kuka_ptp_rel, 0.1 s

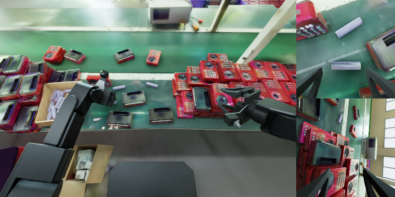R joints -7 69 47 -120 21 7 14, 453 -238 198, 72 48 -50, 52 10 85, 57. L joints 8 -18 -11 90 19 -10 -69, 541 221 54, 41 -14 -90, -34 -94 -1, 78. Torso joints 40. Base. Camera 218 24 597, 50 0 -86, 0 -100 0

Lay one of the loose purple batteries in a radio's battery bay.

R: GRIP(57.8)
L: PTP_REL {A1 0.00, A2 0.13, A3 0.00, A4 0.00, A5 0.00, A6 0.00, A7 0.29}
L: GRIP(78.2)
